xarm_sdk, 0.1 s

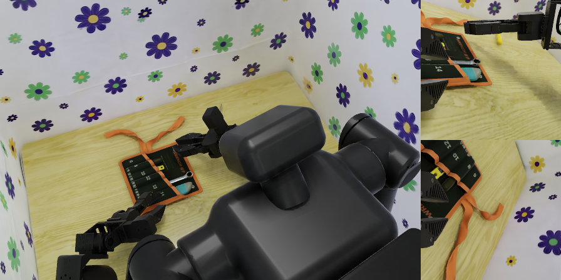R 478 -28 55, 66 54 -53, 59 -80 -8, 23. L 335 119 60, 41 -75 -52, -70 10 -71, 28. Camera -203 281 1108, 50 -31 -81, -53 -85 0
right.set_servo_cartesian([477.6, -28.1, 55.3, -171.7, -57.7, 29.6])
right.set_gripper_position(179)
left.set_servo_cartesian([334.8, 118.7, 59.7, -126.2, -28.6, -131.7])
left.set_gripper_position(224)

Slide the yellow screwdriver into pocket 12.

right.set_servo_cartesian([479.8, -32.6, 63.7, -171.2, -56.9, 20.1])
right.set_gripper_position(216)
left.set_servo_cartesian([334.7, 118.7, 59.6, -126.3, -28.6, -131.7])
left.set_gripper_position(234)
